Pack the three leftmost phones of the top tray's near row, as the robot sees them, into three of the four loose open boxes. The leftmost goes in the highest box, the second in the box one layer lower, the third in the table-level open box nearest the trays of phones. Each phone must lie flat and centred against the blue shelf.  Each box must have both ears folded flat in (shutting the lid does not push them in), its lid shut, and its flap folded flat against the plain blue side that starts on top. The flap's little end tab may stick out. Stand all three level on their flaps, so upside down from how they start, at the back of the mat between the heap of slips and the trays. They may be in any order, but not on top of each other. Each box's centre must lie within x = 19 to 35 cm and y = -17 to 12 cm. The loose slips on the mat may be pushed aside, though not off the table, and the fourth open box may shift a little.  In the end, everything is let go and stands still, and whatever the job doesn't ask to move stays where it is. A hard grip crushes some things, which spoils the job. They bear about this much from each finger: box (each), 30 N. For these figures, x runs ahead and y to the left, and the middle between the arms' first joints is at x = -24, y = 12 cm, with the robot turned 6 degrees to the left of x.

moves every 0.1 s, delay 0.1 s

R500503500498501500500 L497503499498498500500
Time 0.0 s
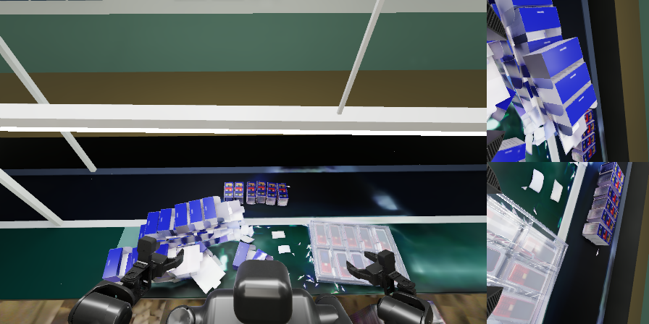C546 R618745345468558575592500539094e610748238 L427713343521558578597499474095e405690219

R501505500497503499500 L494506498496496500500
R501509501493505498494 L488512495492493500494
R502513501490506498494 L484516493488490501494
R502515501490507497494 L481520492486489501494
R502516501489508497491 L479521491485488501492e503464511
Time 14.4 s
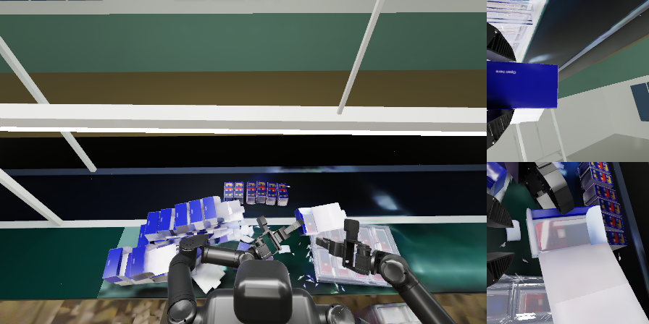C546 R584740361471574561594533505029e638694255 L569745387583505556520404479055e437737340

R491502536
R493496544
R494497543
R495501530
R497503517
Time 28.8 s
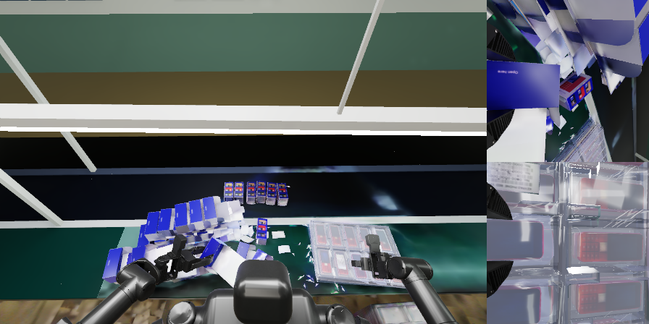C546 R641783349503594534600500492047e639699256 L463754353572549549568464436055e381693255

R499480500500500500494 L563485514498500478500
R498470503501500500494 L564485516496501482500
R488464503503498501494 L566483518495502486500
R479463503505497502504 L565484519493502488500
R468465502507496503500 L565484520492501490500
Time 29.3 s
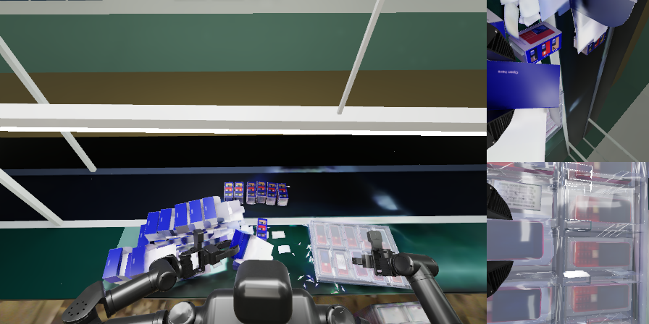C546 R636770349499593536600503494047e639698254 L496747361584529546553439440055e380705283

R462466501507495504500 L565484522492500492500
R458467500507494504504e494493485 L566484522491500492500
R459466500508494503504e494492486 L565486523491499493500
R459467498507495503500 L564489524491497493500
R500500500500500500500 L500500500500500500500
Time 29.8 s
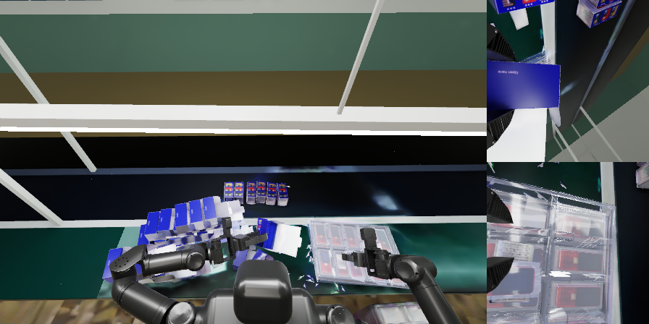C546 R614753349488588547599511504037e637696248 L528741372586525543545423454055e390716315

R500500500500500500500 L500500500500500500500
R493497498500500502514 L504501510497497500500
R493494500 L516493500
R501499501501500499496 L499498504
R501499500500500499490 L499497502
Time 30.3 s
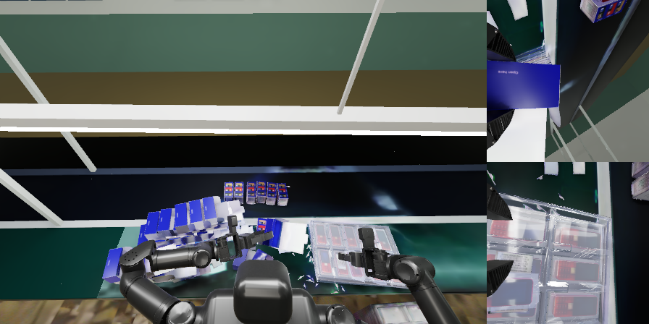C546 R614753349488588547599511504046e636696248 L529742371587526543545423455055e394718320

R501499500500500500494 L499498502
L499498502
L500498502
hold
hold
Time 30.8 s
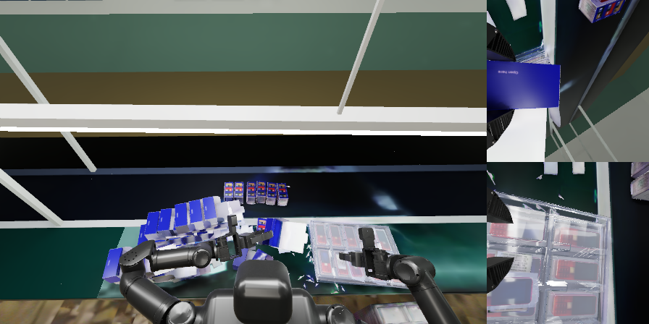C546 R614753349488588547599511504039e636696248 L528741372586526543545423455055e394718320

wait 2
R509504498498501498495
R517508495497502497495
R531515491494504495510
R541521486491505493512
R538520488492505494519
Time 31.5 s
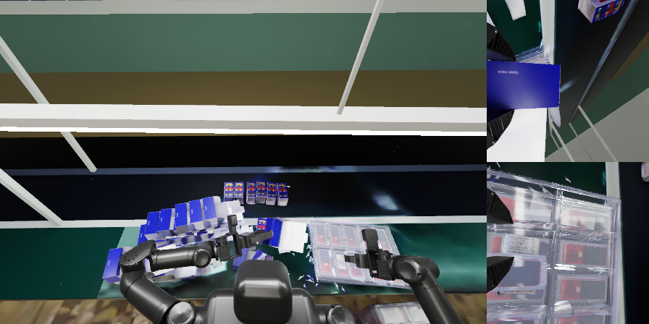C546 R626758346497592540600504499044e637695248 L529741372587526543545423455055e394718320

R530516491494504495513
R515509495496502498508e500491502
R504503498e500492501
hold
hold
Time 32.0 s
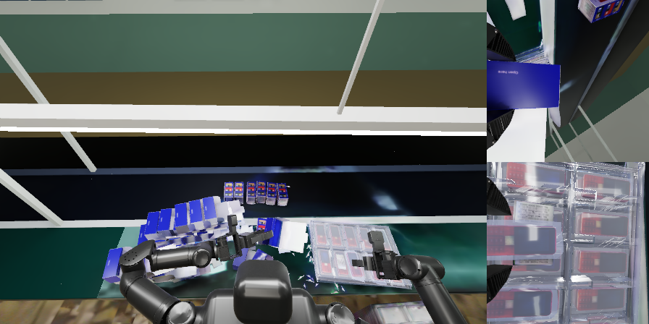C546 R633763343501594534600500495056e637693250 L529741372587526543545423455055e395718322

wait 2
R500506504 L509500503496499500500
R501512507 L518499507492498500500
R500523510 L537498515487497495500
R500529513500501500500 L550499522484494491500
R498529510 L559505525487491486500
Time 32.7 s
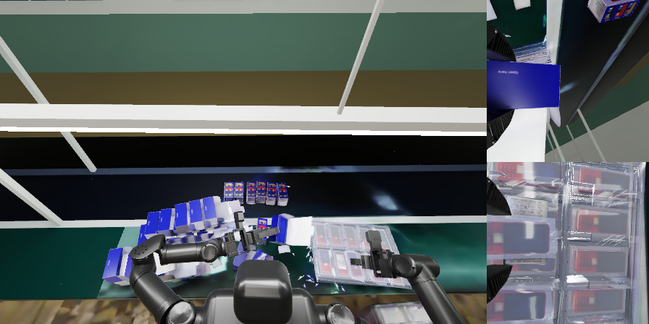C546 R634770348502594535600500495056e638694253 L542741377586529543543414472055e407724329

R499526505 L561508526492488481500
R500518501 L555513522498487482500
R499511500 L548515518502488485500
R500505500500500500494 L531513511503492491500
R499502500500500500494 L517510505502496496500
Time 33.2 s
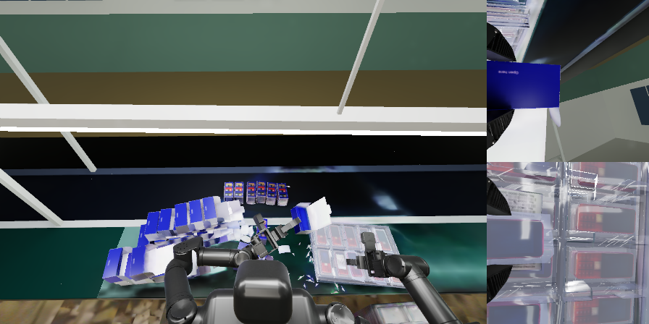C546 R634778350503594535600499494056e639695256 L567744388581506558522405479055e434741337

R499501499500500501487 L505505503
R499501499500500501487 L502503500
R500497499500500500487
R501493499500501500489
R498480500500500500494
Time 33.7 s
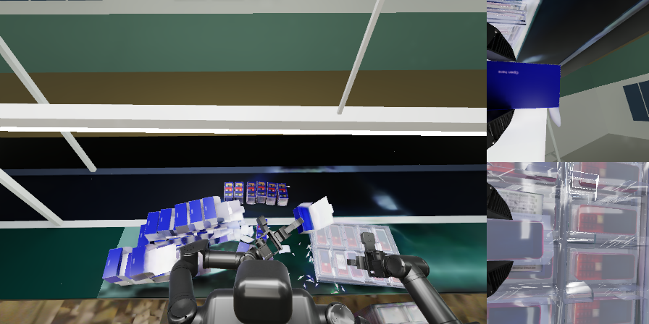C546 R634777349502594534600500494047e639695255 L569745389580504560521405479055e439744336

R496470501501500500494
R484461503505498502494
R472459502506497503504
R457458501509495504500
R449458500510493505500
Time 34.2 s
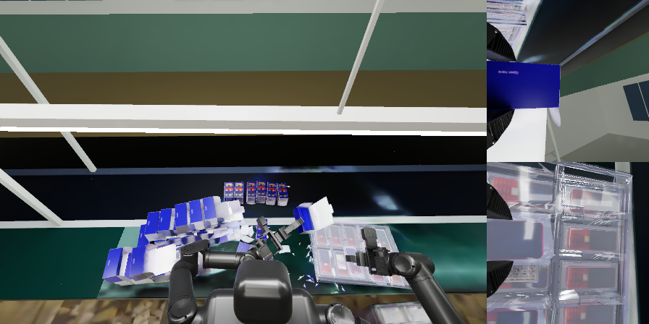C546 R622759349496591541600505498047e638693252 L569745389580504560521405479055e439744336

R445458499510493506500
R445458501510493506500
R444460502509493505500
R443462503508493504500
R443468506505493503500
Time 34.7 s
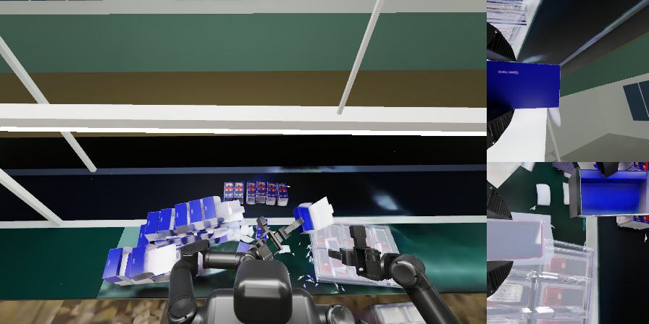C546 R593739350481583553598515512047e637692250 L569745389580504560521405479055e439744336

R445474509502494502500
R458484508501495501500
R471491506500497500500
R486496503
R495498500
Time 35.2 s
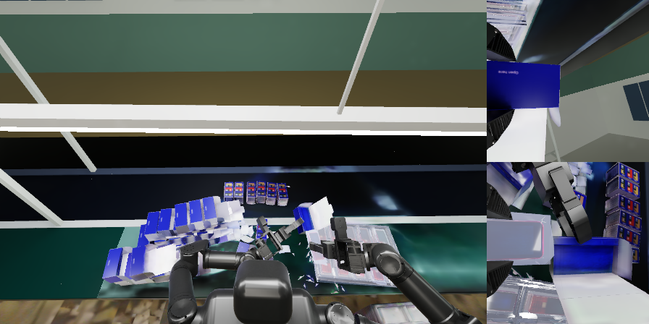C546 R575731353476582553597517518047e640690262 L569745389580504560521405479055e439744336

hold
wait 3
R498498510
R497496520
R493493537
R491490549500501501500
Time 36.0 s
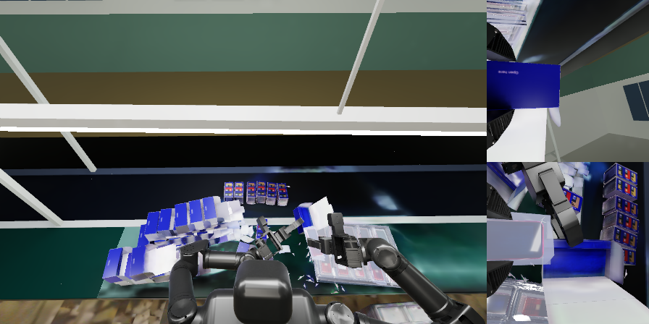C546 R574729361477582553597516518047e641691272 L569745389580504560521405479055e439744336

R491491554
R494492554500502502500
R504498547502502502500
R511504539504501502500
R516512526504501501500
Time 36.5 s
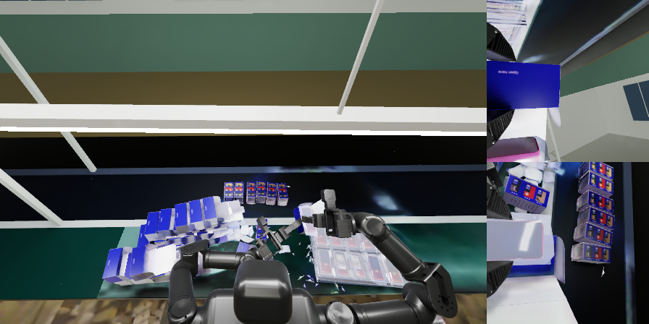C546 R574727385476579556597517516047e641696294 L569745389580504560521405479055e439744336

R515518517505501501500
R510520509505502501500
R503520505504501501500
R498518502
R498515500
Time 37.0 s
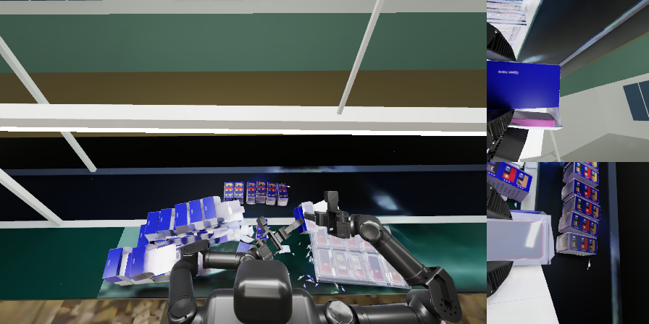C546 R578735391476574563597517516047e641696290 L569745389580504560521405479055e439744336

R498509498499500500500
R499506496498500500500
R500504496496499499500
R500503497495499499500
R500500500497499500514
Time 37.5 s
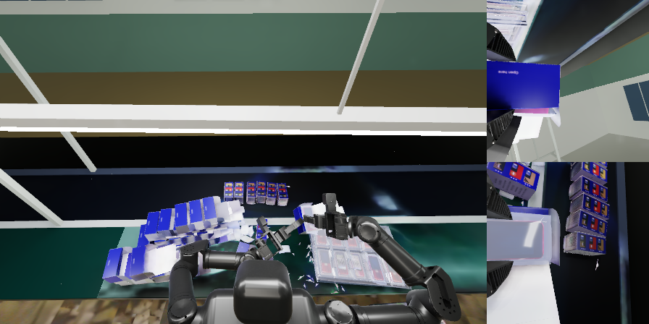C546 R578738390477577559597517516047e641697291 L569745389580504560521405479055e439744336

R499499501498499500505
R499498501499500500509
R499497500
R501488499498499500500
R503479498496499499500
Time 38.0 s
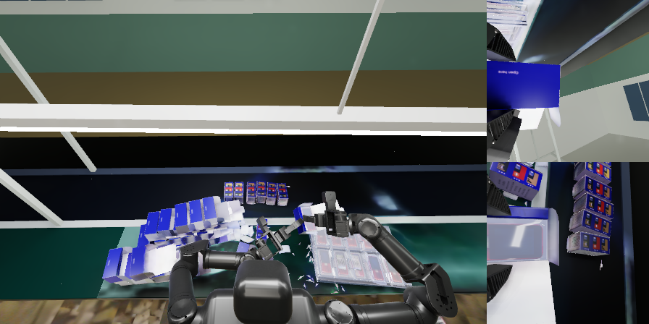C546 R579737389476580556597517516057e641697294 L569745389580504560521405479055e439744336

R503476501
R503481501498500500500
R502490501
R500496502
hold
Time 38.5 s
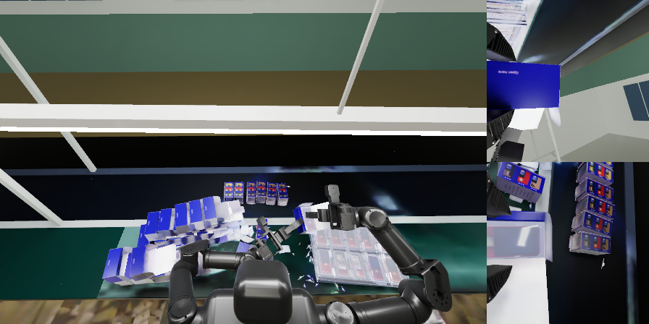C546 R580730389477582553597517516057e640697298 L569745389580504560521405479055e439744336

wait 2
R499488518503506511494
R499477536506513522494
R502480549504511515487
R498488552501504504487
R490504545500500501487
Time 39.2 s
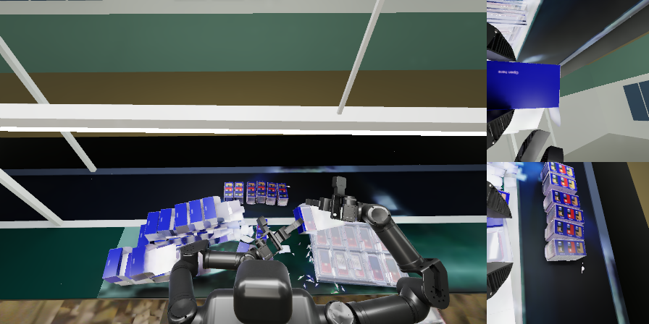C546 R579722406468573560593535506045e639699301 L569745389580504560521405479055e439744336

R491519536500500501487
R495526509499500500487
R498524486499500500490
R503522469500500500495
R503523461
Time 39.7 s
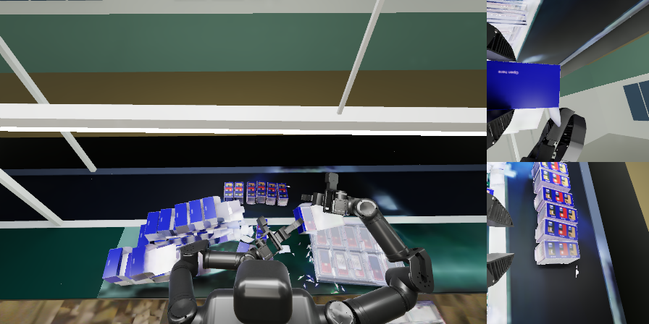C546 R577731409468573561593536506029e637701307 L569745389580504560521405479055e439744336

R501518471
R499514484
R499508495
R500506496
R505495478 L500498500
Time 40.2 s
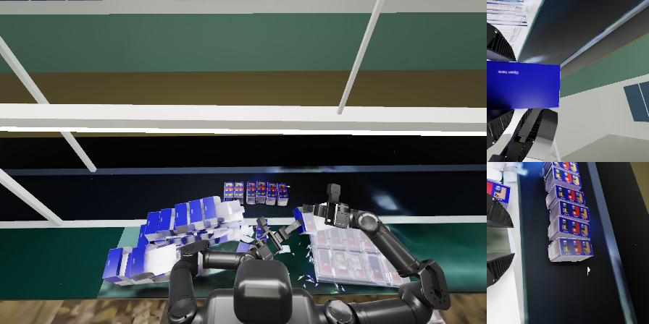C546 R577735402468572561593536506029e640698293 L569746389580505560521405479055e439744336

R510485459 L500498500
R513481448
R512484445
R510498443
R508508443e491490434
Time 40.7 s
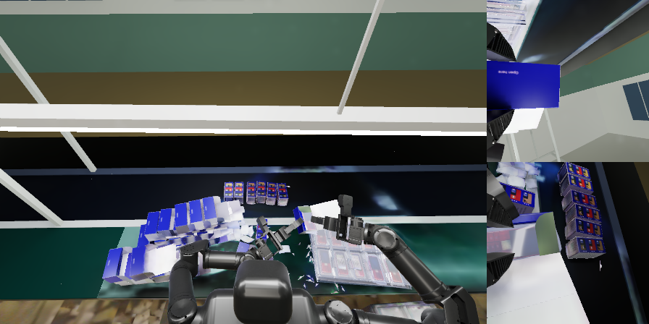C546 R583729377468573561593536506029e641691271 L569745389580504560521405478055e439744336

R504520450e488498443
R501524460
R497528481
R494528499
R491515522
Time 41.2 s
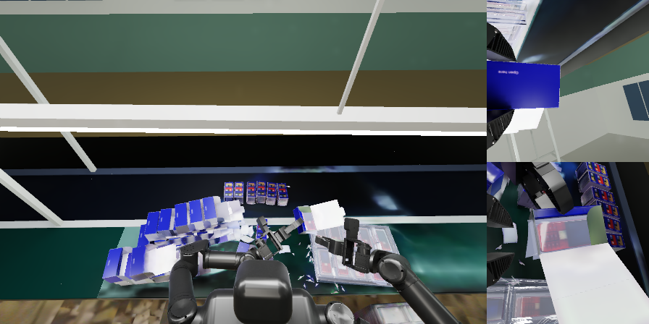C546 R584740363469573561593535506029e638689255 L569745389580504560521405479055e439744336

R491502537
R493495545
R494496543
R495500530
R497503517
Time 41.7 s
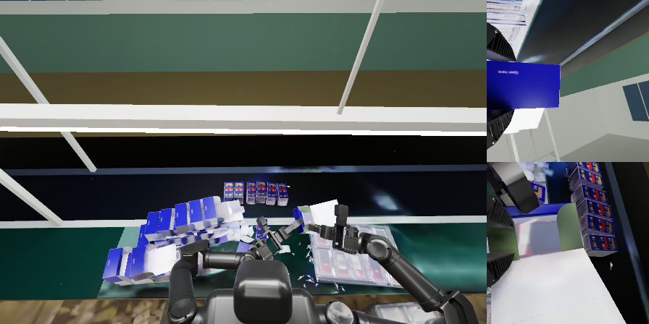C546 R580740381468573560593536506029e642692271 L568745389580505560521405479055e439744336

R502501499
R505498486 L501497498
R510497472499499505500 L500497499
R511498464499497511500 L499499501
R515503464498496519500 L499498500498499499500
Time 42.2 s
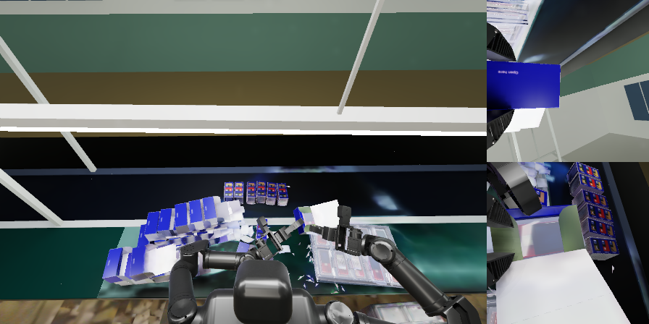C546 R582739372461570559590543508029e641692265 L569745388580504559521405478055e439744336

R513508467497494525500 L500497498497499499500
R516511477495495527505 L502495495496500498500
R516512483494495529505 L502494493495500497500
R517514492494495529514 L501494493495500497500
R517517497494495529512 L502494492495500497500
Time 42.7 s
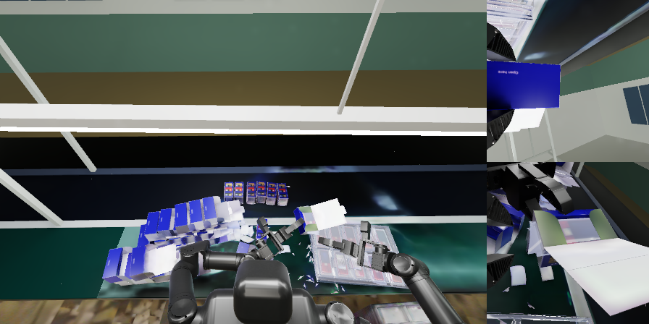C546 R588743361424544548556582514035e639693257 L569742386580505559517403485055e439745336

R516517499494496529518 L502494493495500498500
R516518498493496529513 L502494493495500498500
R514515506493496528522 L501493493495500497500
R511512516493497526516 L502494493495500497500
R504502528494498520522 L502495494496500498500
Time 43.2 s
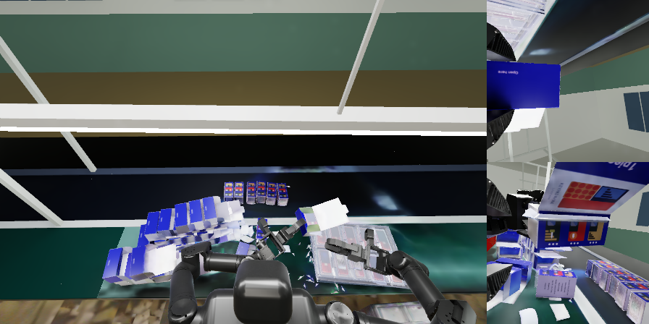C546 R593747363408501539505599509062e642699274 L570738383580506559513401493055e440746335

R499494536495499516515 L501496495496500498500
R492482534498500510512 L500498497497500499500
R488479527498500505506 L500500498
R483479520
R478486516
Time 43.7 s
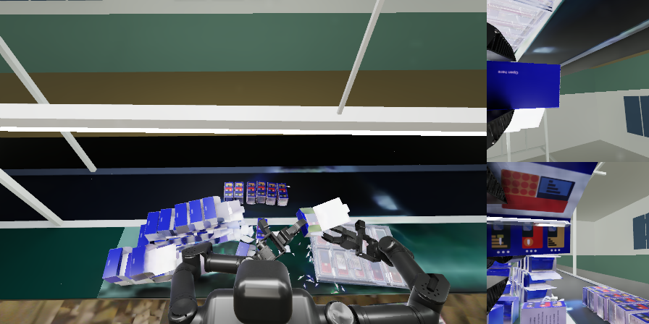C546 R589739378408488538489599504079e641703290 L570737381580507559511401496055e441747335

R476492512
R475495511
R480498508501499500494
R486499505500499500494
R494499502500500500487
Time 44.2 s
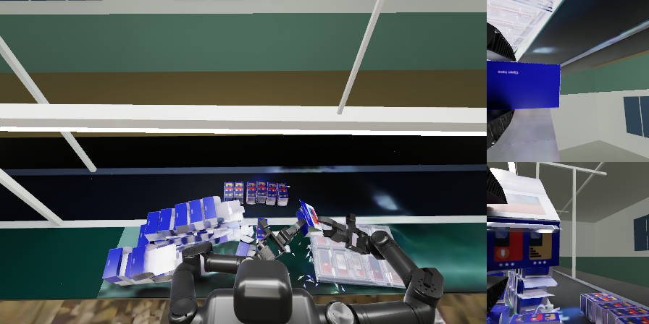C546 R579737383408488538489599504076e641704293 L570737381580507559511401496055e441747335

R498499500500500500487
R500500500500500500487
R500500500500500500487
R500500500500500500487
R500500500500500500494
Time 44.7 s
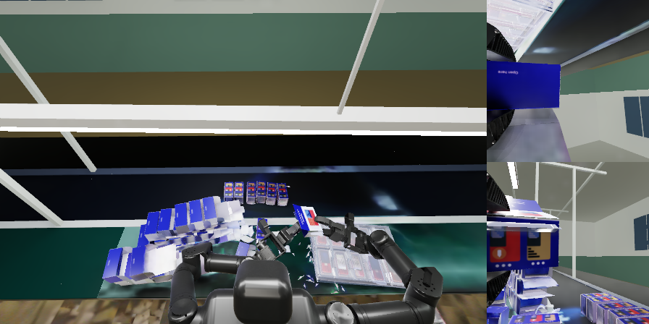C546 R579737383408488538489599504065e641704294 L570737381580507559511401496055e441747334

R500500500500500500494
R500500500500500500494
R500500500500500500504 L500500499500500500514
L500500499500500500511
L492499499500501500511
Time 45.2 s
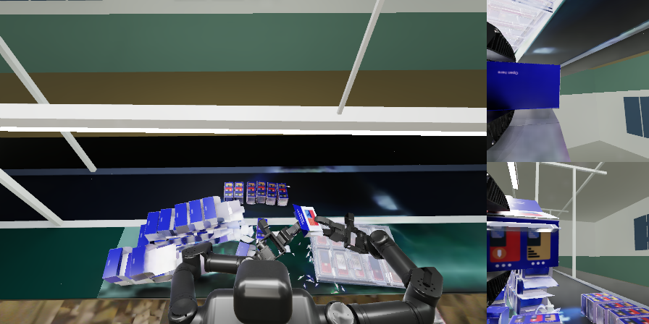C546 R578737383408488537489599504065e641704293 L570738381580507559512401497062e439747334

L484496499500502499505
R502499500501500495500 L469495500501501499511
R503497500502500490504 L459496498500500500510
R504489500503501484504 L454496496500499500511
R503486500504501479504 L454492494500499500507
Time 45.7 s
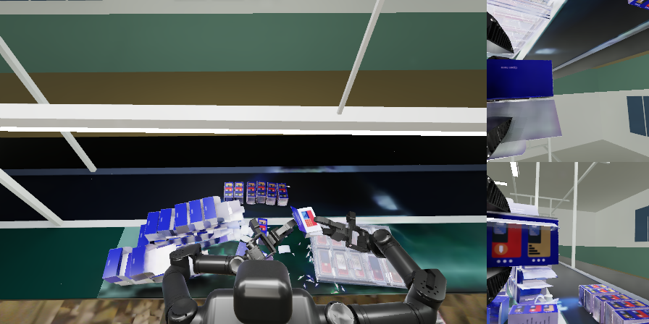C546 R580738383408502538504600504059e641702291 L556735379582506557511401496075e428745332

R503481500505501478500 L473475496
R501480500505500478500 L492458499
R500483499504500483500 L517460503
R499485499504500488500 L532474507
R499492499502500494500 L535500508
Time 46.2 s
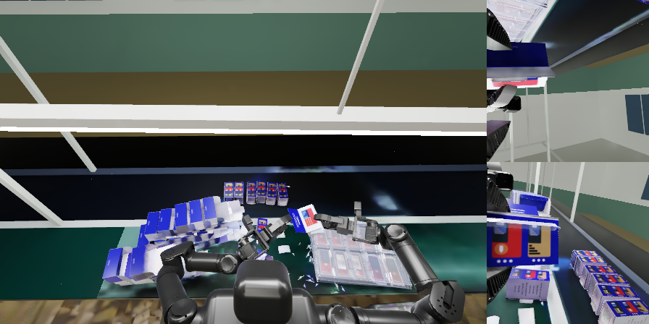C546 R581732383415532541539592509059e642699284 L556722378582506557511401496079e425743332

R498494499 L530516510
R498498499 L512538508
R499498499 L496548505
R499498500 L495555505e490512487
R499498500 L503551506e500511491
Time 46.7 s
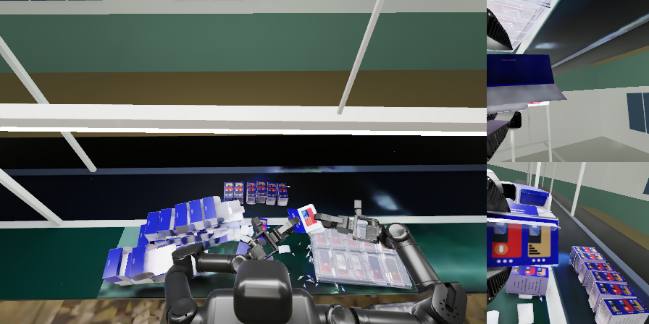C546 R581731383415533541540591510059e642698283 L562736380582505557510401495079e434747333

R499498500 L514537507
L521524507
L517511505
L509507503
L503504502
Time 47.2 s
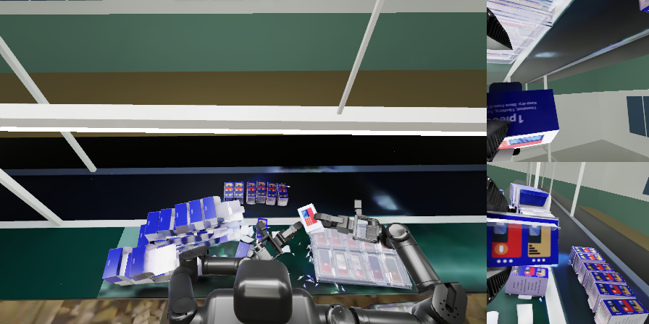C546 R581731383415533542540591510059e642698283 L569746383582506558510401496080e438750331

L502504501
R498500499 L501504500
R498500499 L501503500
R498500498 L500503500
R498500498 L500503500
R498500498 L500503500
R498500498 L500503500
R498499499 L493501496
R498499499 L486499492
R496504503503497498500 L477497487501500504500
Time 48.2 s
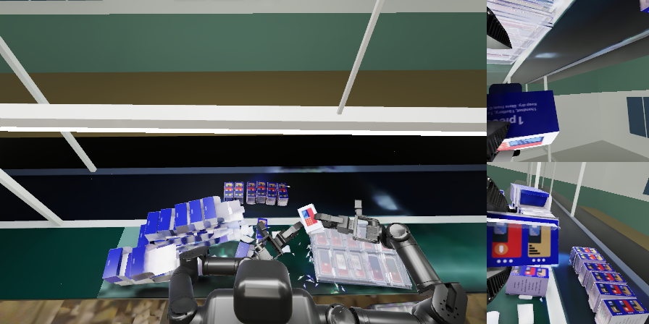C546 R581731383415533541540591510059e642698285 L568746381582506557511401496080e436748332

R495508505505494495500 L471496485502500509500
R490516509509488491500 L476498486505502516500
R488521513512483488500 L482501488508504522500
R485524516514480487500 L483505488509506526500
R485525517515480486500 L481508488509506528500
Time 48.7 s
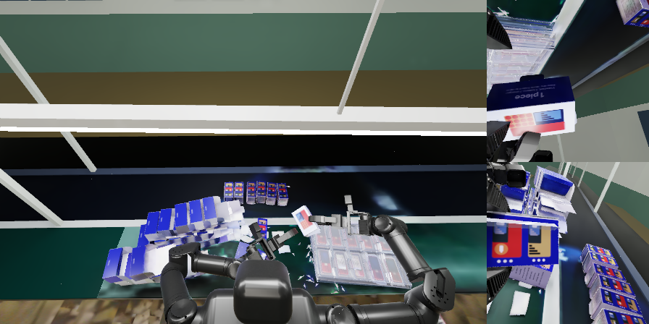C546 R576740387413541526548580537059e640699296 L557748373580528554541410486080e426739335

R484527516516480486500 L475511486509508528494
R483528515516479486500 L471513483508510527494
R483530515515479485500 L463517482507511527493
R482531515514480485500 L460517479507512527500
R483531516515480486500 L455519478506512527500
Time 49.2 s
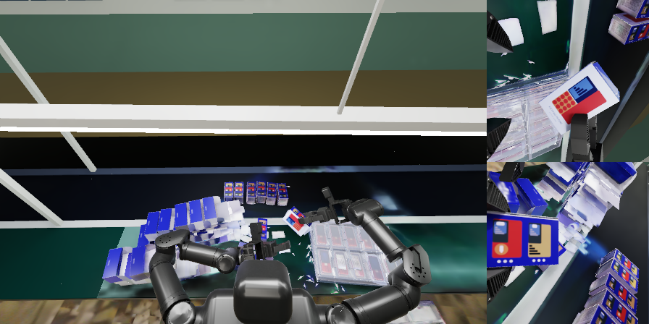C546 R567754395420560508545550574059e634700312 L542757362567559545574442465073e416720339

R483532516515479486500 L454518476505513526500
R482533516515479485500 L452518477504513526500
R480534516515479485500 L452517478504513526500e487474495
R479535517515480486500 L455514480503512526500e495477499
R479536518514480486500 L459511482501511525500
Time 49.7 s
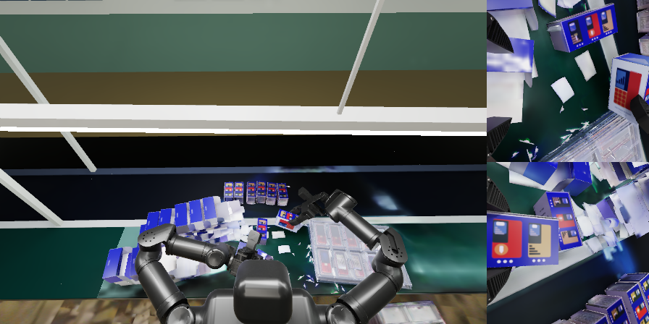C546 R557769404437578500520516597059e625703325 L518768349542584535581483443073e408706337

R482536516512483488500 L471506488501508519500
R485536513510486490500 L480504493501506513500
R494533508506493494500 L490502498500503507500
R497527504502497498500 L496500502
R502518503 L499499503
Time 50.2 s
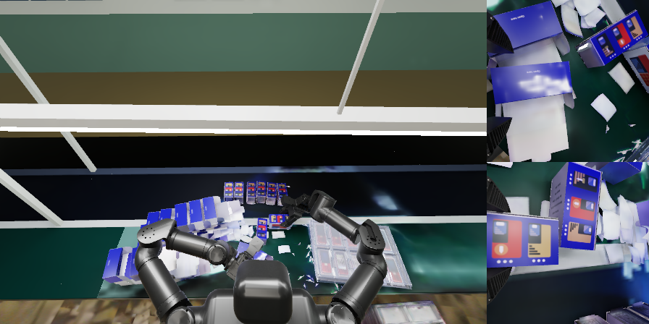C546 R550785409449586500500500600059e617706334 L509770344527591532576500435073e410699339

R502512502 L499499503
R502505502501501499514 L499500503e500491500
R502504501501501499505 L499500502e501490500
R502503500500500499508
R503503501 L500499500
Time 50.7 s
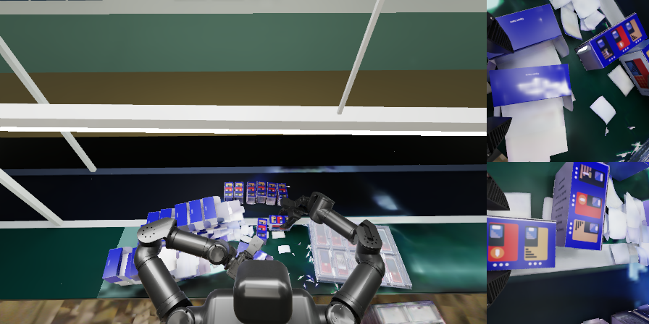C546 R550787409449586500500500600066e616708334 L508770345527591532577500436073e410697339

R503503501
R502503501
R502502501
hold
hold
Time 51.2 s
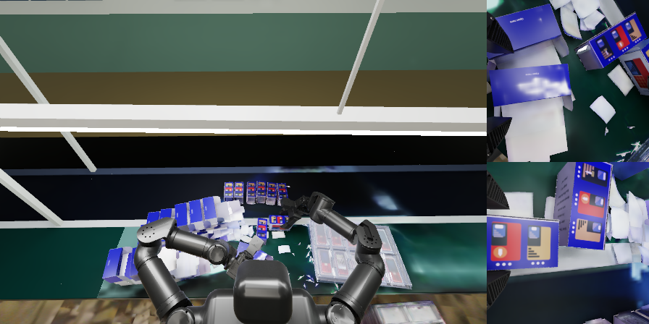C546 R551787409449586500500500600068e616707334 L509770345527591532577500436073e411697339

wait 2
R501493500 L503505503500497500500
R503486501 L507510507500495500500
R511475498501503501500 L511521511500493500500
R519469494502507503500 L513528515500490500500
R533473484503514505500 L509531510499493501500
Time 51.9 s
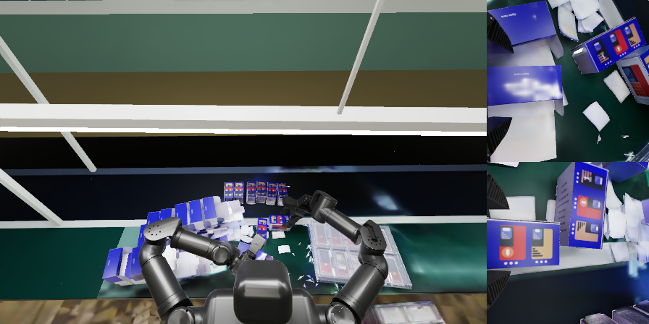C546 R555780408448586503505499600068e622705327 L513776350524590536583500444073e415700342

R542481475504520507500 L506529507499496501500e514511507
R552490465504525507500 L503521504499498500494e509504505
R553493461503526507500 L501515502500500500494
R555496459501526506494 L500506502501500500487
R554495460500526506494 L500503500500500501487
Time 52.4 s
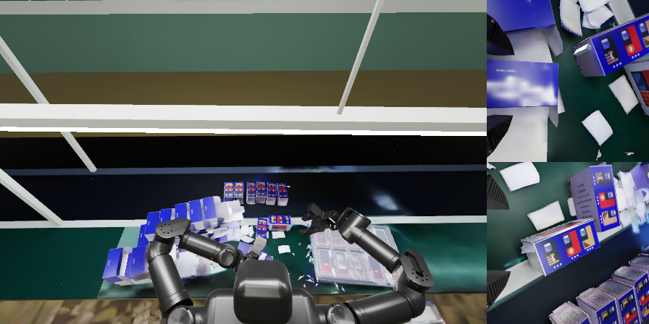C546 R581774393447578533548496588068e639701297 L514785352523590536585500447066e420705344

R555495460498526505493 L500501500500500501487
R555496461497526504500 L500501500500500500487
R556495462497526503495 L501500500500500500487
R556495461496525502500 L500500500500500500490e502493502
R557495462494525501500 L500500500500500500494e503492502
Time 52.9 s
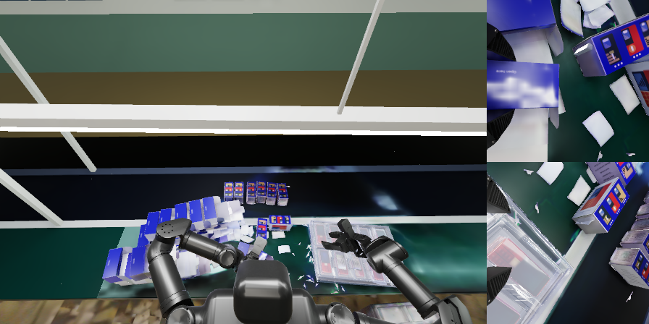C546 R610772373462577551583504556059e641698265 L514785352522591536585500447055e420705344

R557494463493524500500 L500500500500500500494
R558493464492523499500e490503468 L500500500500500500494
R559493465491523498500e492505476 L500500500500500500504
R559491468490523496500
R560490467489522495500
